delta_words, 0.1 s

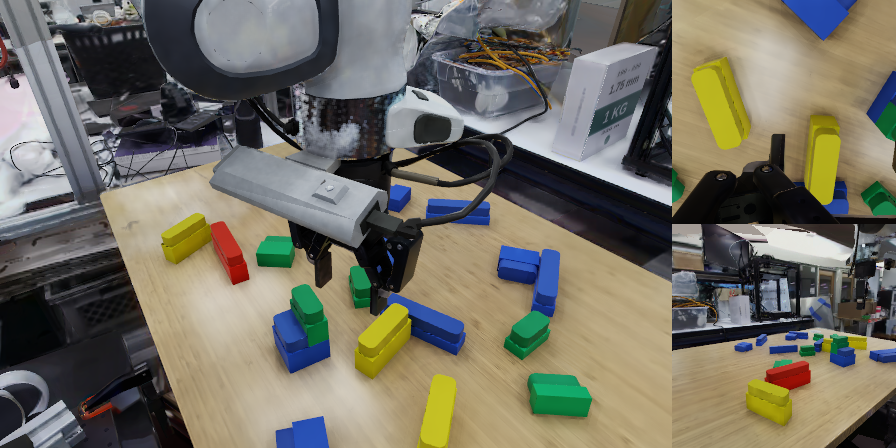R 0 312 340, -3 100 0, -80 -2 60, 65. Camera 512, -3 56 83, 100 5 0

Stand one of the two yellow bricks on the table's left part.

R right 37 down 33 near 16 ccw 6 tipright 1 open 1
